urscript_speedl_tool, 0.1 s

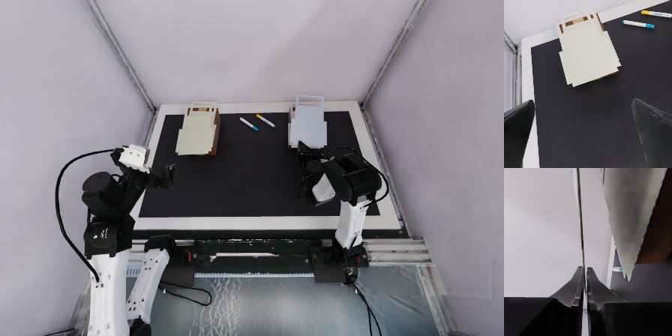R 193 747 533, 15 6 99, 0 100 -6, 2. L -304 540 332, 21 16 96, 95 20 -24, 93. Camera 855, -2 87 49, 100 3 0

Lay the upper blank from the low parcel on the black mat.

speedl(in_tool([0.005, 0.009, 0.006, 0.00, 0.00, 0.00]), a=5) # right
rq_move(255) # right
speedl(in_tool([0.000, 0.000, 0.000, 0.00, 0.00, 0.00]), a=5) # left
rq_move(2) # left
